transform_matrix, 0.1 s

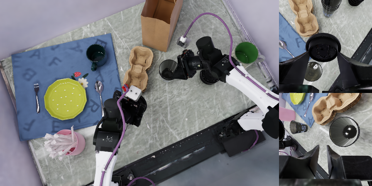R 307 -123 183, 41 68 -60, 37 -73 -58, 22. L 248 89 224, 40 -67 -62, -80 -59 12, 73. Camera 66 139 1309, 20 -8 -98, -42 -91 -1
right matrix: 0.835 0.368 0.410 0.307 -0.014 -0.730 0.684 -0.123 0.550 -0.576 -0.604 0.183; gripper: 0.022
left matrix: 0.450 -0.798 0.400 0.248 -0.447 -0.589 -0.673 0.089 0.773 0.125 -0.622 0.224; gripper: 0.073

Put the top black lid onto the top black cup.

right matrix: 0.752 0.424 0.504 0.309 0.117 -0.839 0.532 -0.121 0.648 -0.342 -0.680 0.184
left matrix: 0.629 -0.711 0.316 0.231 -0.548 -0.693 -0.468 0.132 0.552 0.121 -0.825 0.198; gripper: 0.070
